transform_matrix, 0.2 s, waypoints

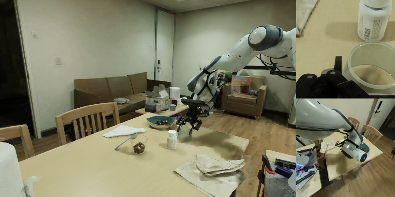R 529 -93 56, 4 83 -55, 100 -7 -4, 69. Camera 210 756 469, 53 -81 -24, -83 -55 1
matrix: 0.068 0.997 0.039 0.529 0.549 -0.070 0.833 -0.093 0.833 -0.036 -0.552 0.056; gripper: 0.069

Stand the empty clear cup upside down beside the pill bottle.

matrix: 0.045 0.996 0.072 0.547 0.479 -0.085 0.874 -0.078 0.877 -0.005 -0.481 0.049; gripper: 0.029
